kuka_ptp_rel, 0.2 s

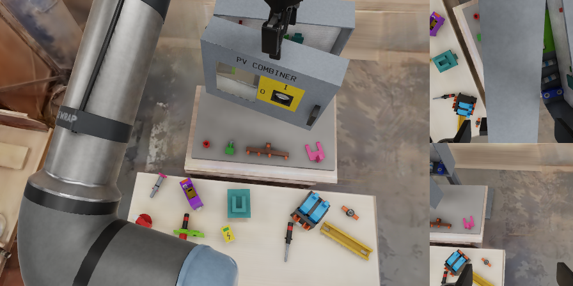R joints -73 -53 -112 -78 82 15, 368 -396 1329, 48 0 -88, 0 -100 1, 88. L joints -105 -125 -37 -108 81 -83, 652 -17 1276, -4 -15 -99, 93 -37 1, 87. Camera 247 80 1769, 35 5 -94, 5 -100 -3

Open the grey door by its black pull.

L: PTP_REL {A1 -0.06, A2 -0.12, A3 0.21, A4 -0.23, A5 0.12, A6 0.05}
L: GRIP(87.3)
